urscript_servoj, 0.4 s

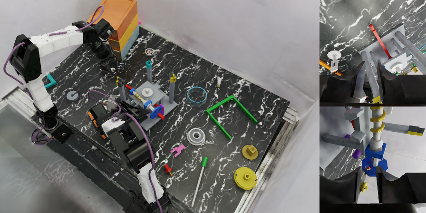R joints 73 109 60 -12 70 -30, 261 -28 114, 95 -12 -30, 29 -4 96, 30. L joints -7 95 78 -56 8 -64, 339 208 147, 28 -17 -94, 78 -53 33, 24. Camera -167 -423 1105, 42 31 -85, 60 -80 1
servoj([1.2794, 1.9061, 1.0424, -0.2014, 1.2241, -0.5183]) # right
rq_move(169) # right
servoj([-0.1146, 1.6590, 1.3680, -0.9796, 0.1398, -1.1243]) # left
rq_move(188) # left

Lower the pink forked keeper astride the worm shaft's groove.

servoj([1.2858, 1.9043, 1.0606, -0.2592, 1.2763, -0.4768]) # right
rq_move(170) # right
